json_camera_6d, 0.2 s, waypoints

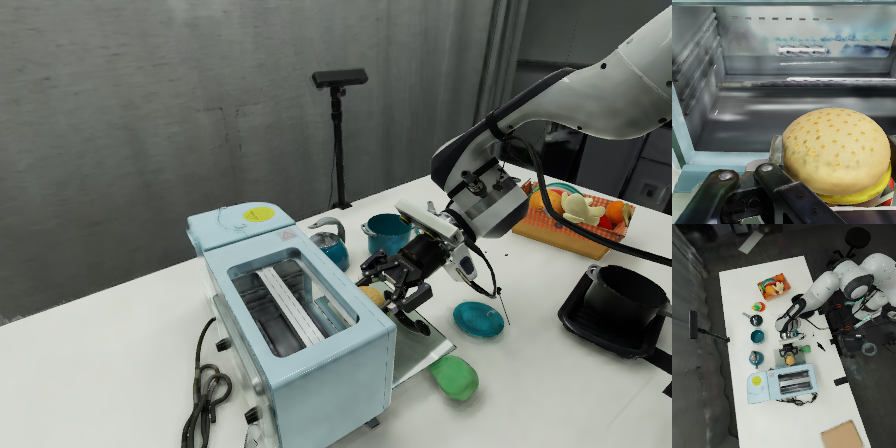R 52 140 658, -79 57 -24, -53 -42 73, 67. Camera 571, -2 -86 -51
{"arm": {"position": [0.052, 0.140, 0.658], "rotation": [-0.310, -0.707, -0.636, -0.533, -0.424, 0.732], "gripper": 0.067}}

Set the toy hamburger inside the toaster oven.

{"arm": {"position": [0.020, 0.158, 0.641], "rotation": [-0.319, -0.706, -0.632, -0.525, -0.424, 0.738], "gripper": 0.027}}
